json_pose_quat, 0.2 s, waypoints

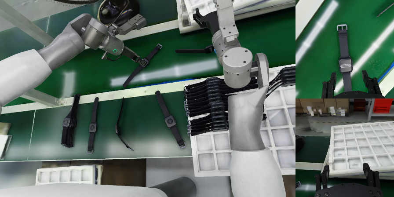R 574 -222 217, 95 15 -27, 15 -99 -1, 72. L 539 72 58, 17 -19 -97, -71 -70 1, 57. Camera 131 -208 720, 31 32 -89, 1 -94 -34
{"right": {"position": [0.574, -0.222, 0.217], "rotation": [0.050, -0.794, -0.055, -0.603], "gripper": 0.072}, "left": {"position": [0.539, 0.072, 0.058], "rotation": [0.055, 0.915, -0.383, 0.114], "gripper": 0.057}}

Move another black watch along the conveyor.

{"left": {"position": [0.544, 0.070, 0.060], "rotation": [0.054, 0.914, -0.384, 0.117], "gripper": 0.058}}
